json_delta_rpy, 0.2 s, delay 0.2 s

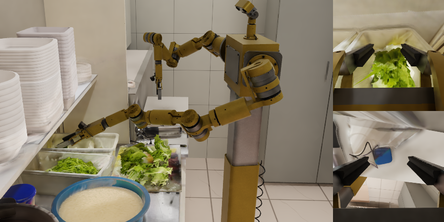R 364 -462 89, -1 1 -100, 0 -100 -1, 91. L 869 204 104, 89 -12 -44, -15 -99 -4, 69. Camera 556 1836 842, -10 -93 -34, -99 10 0

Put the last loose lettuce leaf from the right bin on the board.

{"left": {"position": {"x": 0.1, "y": 0.8, "z": -0.3}, "grip": 0.78}}
